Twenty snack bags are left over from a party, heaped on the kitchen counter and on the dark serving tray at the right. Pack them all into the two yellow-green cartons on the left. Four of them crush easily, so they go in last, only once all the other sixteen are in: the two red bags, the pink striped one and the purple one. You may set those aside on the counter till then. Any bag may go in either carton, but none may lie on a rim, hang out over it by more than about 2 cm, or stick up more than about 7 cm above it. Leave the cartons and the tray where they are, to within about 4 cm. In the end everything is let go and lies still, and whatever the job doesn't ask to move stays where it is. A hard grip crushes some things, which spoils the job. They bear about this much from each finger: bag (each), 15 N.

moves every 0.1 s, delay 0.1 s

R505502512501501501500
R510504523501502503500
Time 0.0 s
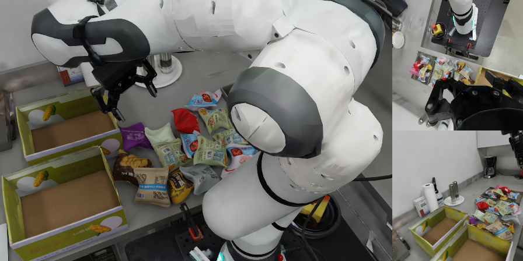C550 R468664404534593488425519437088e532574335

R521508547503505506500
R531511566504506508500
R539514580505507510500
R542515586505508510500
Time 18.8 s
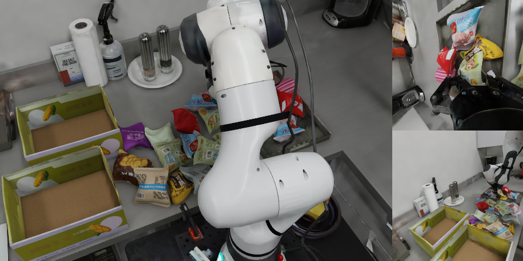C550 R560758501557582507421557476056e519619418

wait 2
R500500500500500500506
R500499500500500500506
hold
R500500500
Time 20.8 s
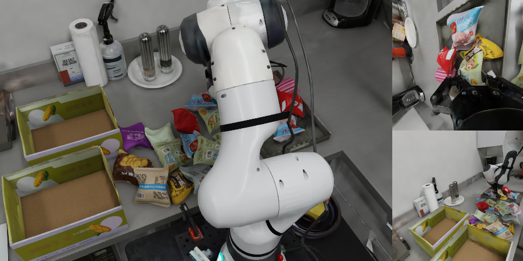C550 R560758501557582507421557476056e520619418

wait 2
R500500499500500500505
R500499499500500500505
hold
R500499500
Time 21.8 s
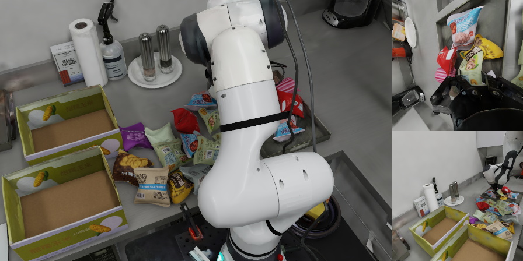C550 R560758501557582507421557476055e520619418

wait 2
R500498500
R500497500
R500492500
R500488500
R500480500
R500473499
R500463498
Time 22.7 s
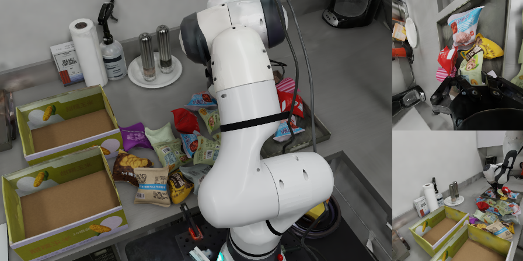C550 R560756502557582508421557476055e520618417

R499456497
R499450496
R498447495
R498453493498498501500
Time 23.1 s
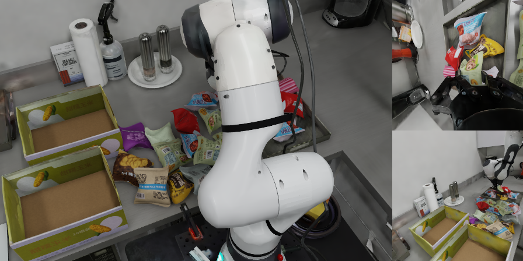C550 R561746503557582508421558478055e521611414

R497460493498498501500
R497474492497498501500
R497485493497498501500
R497493494497498501500
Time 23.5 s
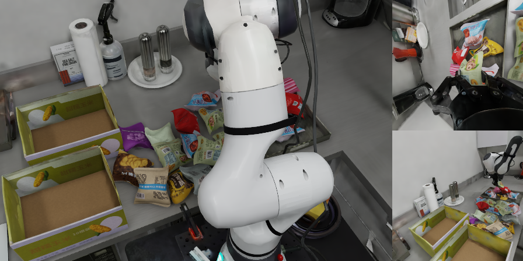C550 R561735503557582508421558479055e522605409

R497496495497498501500
R498496496497498501500
R498495497498498501500
R498495498
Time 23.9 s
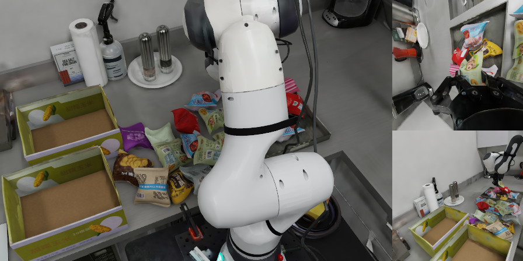C550 R561735502557582508421557477055e522604409

R498496498
R499497498
hold
hold
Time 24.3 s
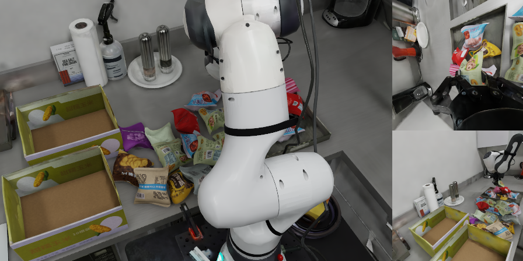C550 R560734501556582508421556476055e522603408

hold
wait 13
R496490499
R492480496
R473473482500499500500
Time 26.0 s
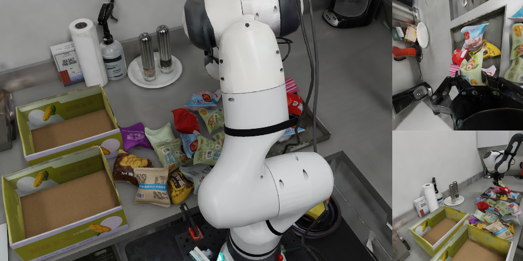C550 R560733501556582508421556476055e522602407

R454469468500497500500
R436473452500495500500
R427477442500493500500
R424481437501492500500
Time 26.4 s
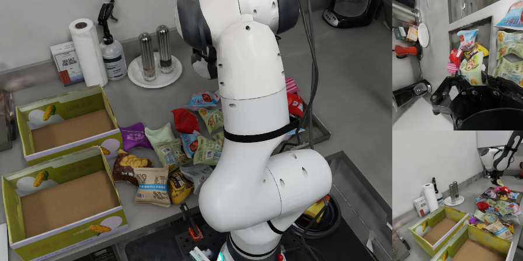C550 R546727495556582509422556472055e518596400

R426482437501492500500
R429482438501492500500
R430482440502492500500
R431481443502492500500
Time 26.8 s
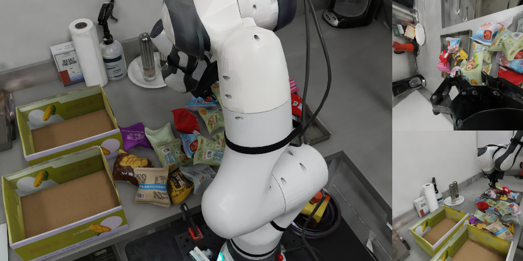C550 R521723477555583513425556465055e514588388

R431481444503492500500
R431481445503492500500
R430482446503492500500
R430483446502492501500
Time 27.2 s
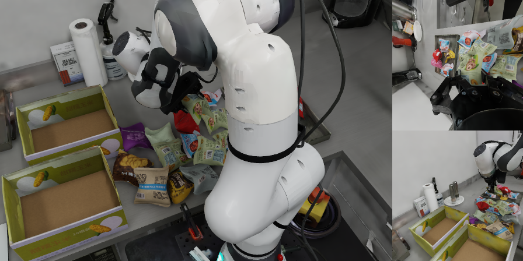C550 R498720461554582518429556458055e511583379

R429484447502493501500
R429484447502493501500
R429484448502493501500
R428484450502493501500
